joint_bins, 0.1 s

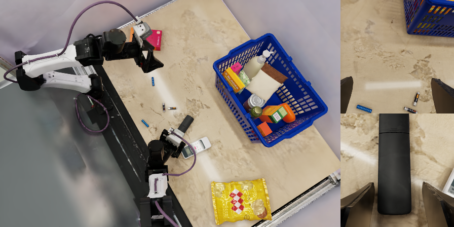R joints 64 84 18 30 34 21, 209 -66 26, 79 36 -50, 42 -91 2, 56. L joints -18 47 53 -27 -6 -19, 284 216 275, 91 -20 -37, -9 -96 28, 89. Camera 104 -206 1184, 12 21 -97, 86 -51 -1

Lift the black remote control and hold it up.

128 130 128 130 129 129 161 128 128 128 128 128 128 255
